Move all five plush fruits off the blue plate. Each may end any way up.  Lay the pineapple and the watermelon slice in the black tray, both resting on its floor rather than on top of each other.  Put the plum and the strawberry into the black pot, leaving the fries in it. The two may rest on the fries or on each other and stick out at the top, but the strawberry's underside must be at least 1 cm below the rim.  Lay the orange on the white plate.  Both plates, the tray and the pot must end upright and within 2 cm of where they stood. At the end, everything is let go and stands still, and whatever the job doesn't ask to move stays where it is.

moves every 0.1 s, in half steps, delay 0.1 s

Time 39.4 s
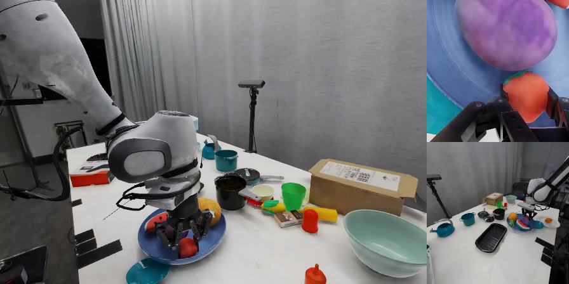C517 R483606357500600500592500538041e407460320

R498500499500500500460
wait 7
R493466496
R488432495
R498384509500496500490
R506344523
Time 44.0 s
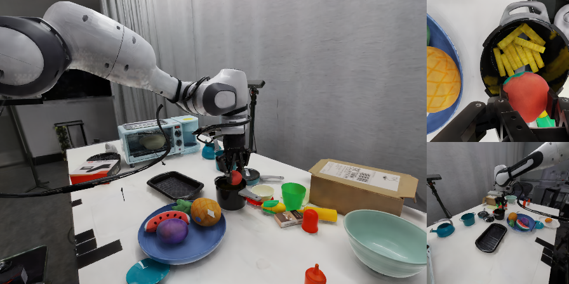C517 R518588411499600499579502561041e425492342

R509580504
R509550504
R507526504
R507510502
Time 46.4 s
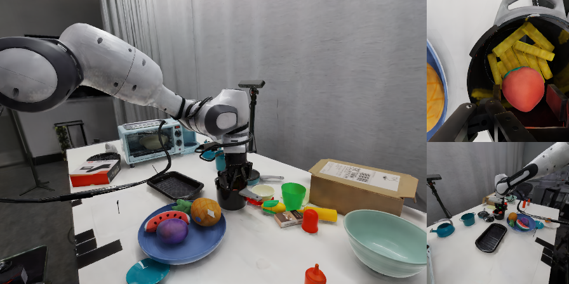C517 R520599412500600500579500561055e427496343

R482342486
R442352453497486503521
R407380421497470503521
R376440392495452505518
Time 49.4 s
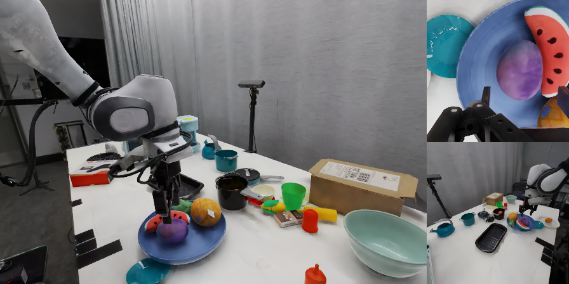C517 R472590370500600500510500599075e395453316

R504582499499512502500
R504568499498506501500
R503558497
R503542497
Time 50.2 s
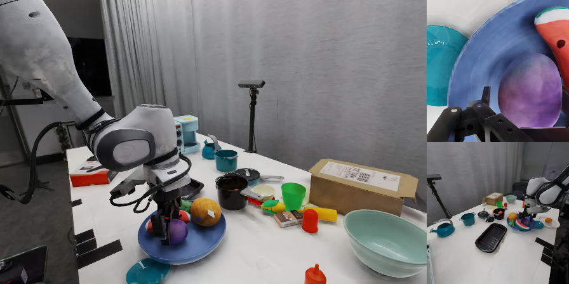C517 R470603369500600500515500599075e402457320

R504510501
R505508503
R505506503
R505504503500500500460
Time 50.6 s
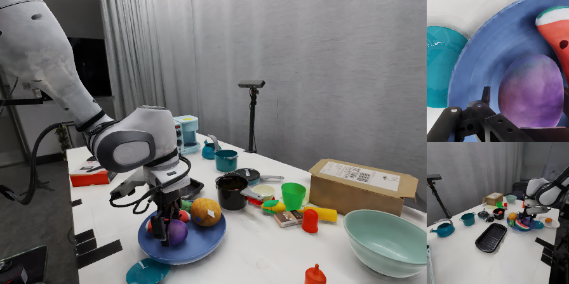C517 R470604369500600500516500599075e403458321

R507502502500500500460
R505500503500500500460
R502500501500500500460
R500500500501500502460
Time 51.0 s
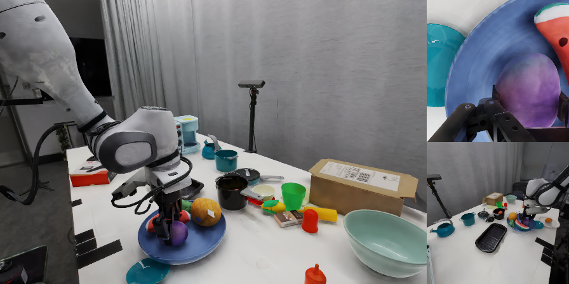C517 R471605369500600500516500599057e403458321

R498500501501500502460
R498500499501500502460
R493470496
R490442492
R494394500501496502490
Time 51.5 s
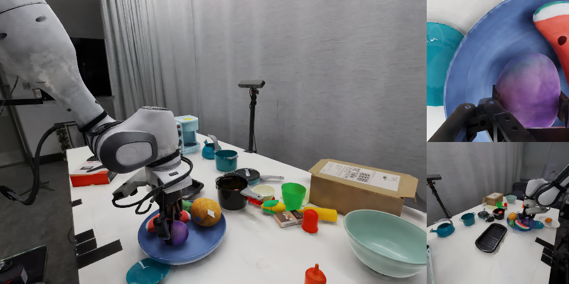C517 R471604369500600500516500599057e402458321

R500354506501492502490
R518340530501476502490
R533342553502462501490
R553376581503452503490
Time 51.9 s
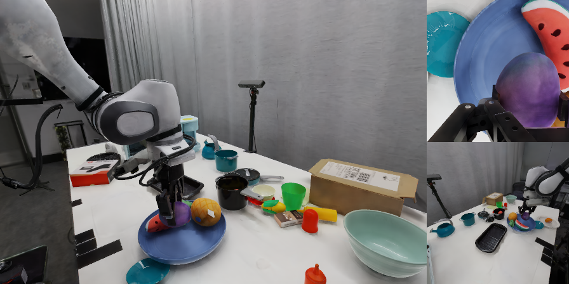C517 R475587371502600498511501599057e396454318

R570412599503448505490
R585450616502446508490
R600476627502446508490
R611498636500444508490
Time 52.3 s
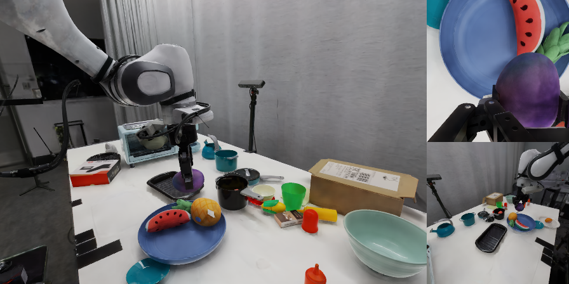C517 R486571384503600499486501599057e397455319

R618508641500444508490
R625522643498442507490
R631532643500442506490
R614548625499446504490
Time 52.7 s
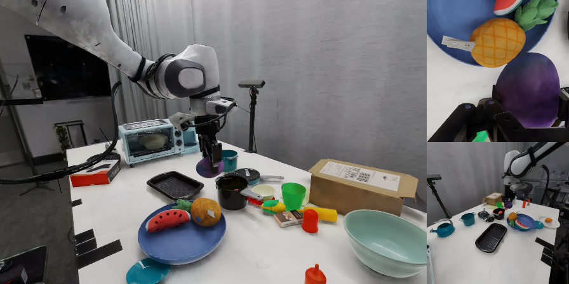C517 R501571403502600500460501592057e412468329

R597560607501452504490
R565544572501466504490
R538524544501480504490
R521504525503488503490
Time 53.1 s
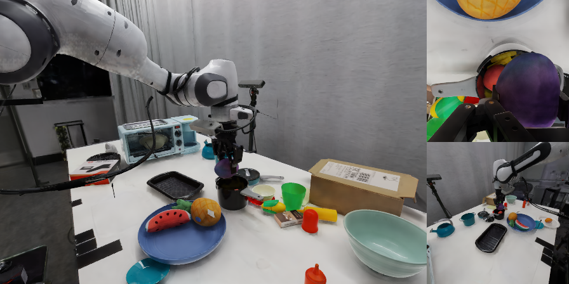C517 R514580416501600499442501581057e424486339

R510488514502492501490
R503484510501494502490
R498488507501494504490
R497494505
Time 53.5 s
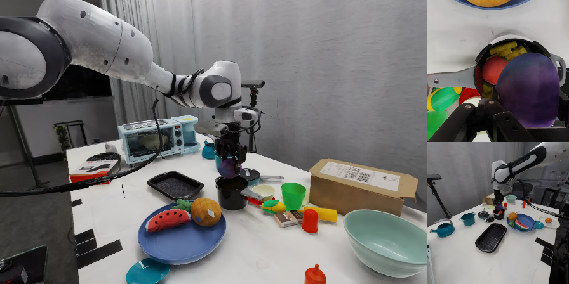C517 R515579418501600499440501580057e425490341

hold
R500504500
R499504498
hold
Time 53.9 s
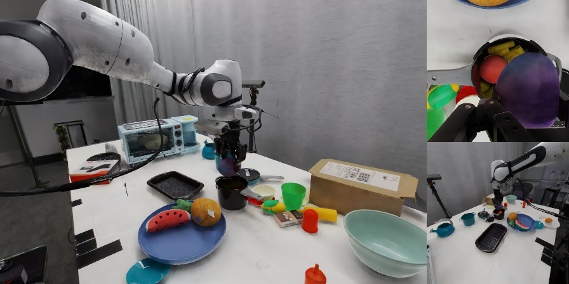C517 R515579418500600500439500579057e426491341

hold
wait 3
R507522502
R516544506
R516560506
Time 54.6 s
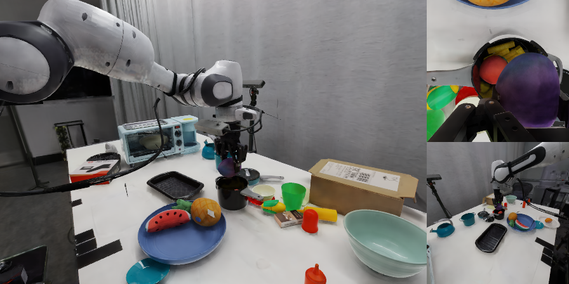C517 R515580418499600500439500579057e426492341

R516568506
R511564503
R508556500
R508534500
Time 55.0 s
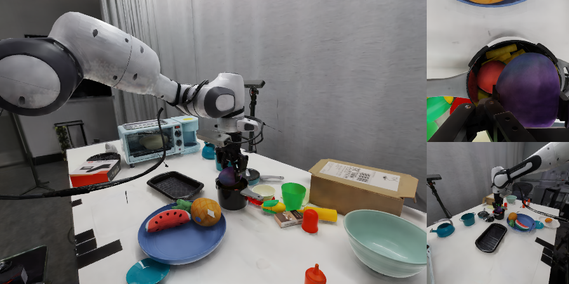C517 R515589418497600499439499579057e428496342

R508518498
R505508497
R505504497
R505504497
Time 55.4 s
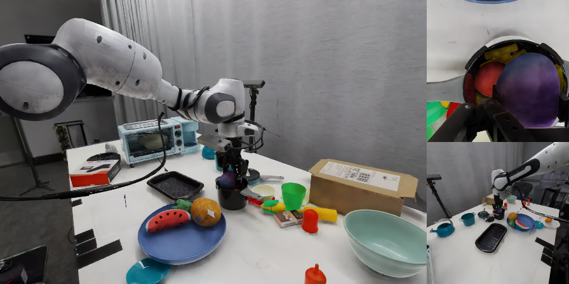C517 R516592419497600500439498579057e428498342

R503504495
R502502493
R498500494
R497496497
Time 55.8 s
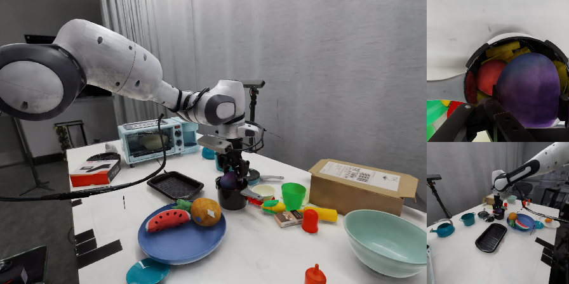C517 R517593419499600501439499579057e428498342

R497494497
R496492499
R498494499
hold
